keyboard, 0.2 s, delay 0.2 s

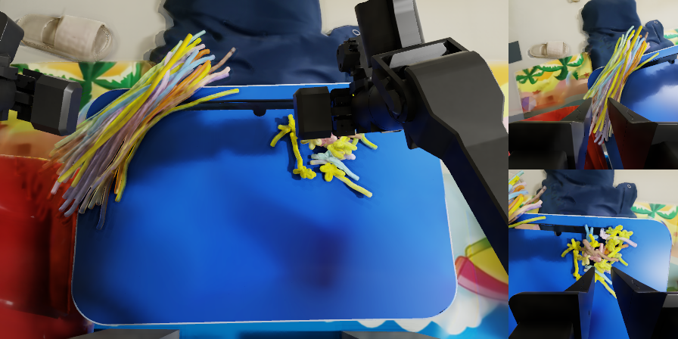R 132 572 239, -9 95 31, 99 6 10, 19. L -285 524 253, 13 89 43, 96 -1 -27, 18. Camera 716, -1 96 27, 100 1 0

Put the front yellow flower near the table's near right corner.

R> a19 f28 s12 k5 q2 l2
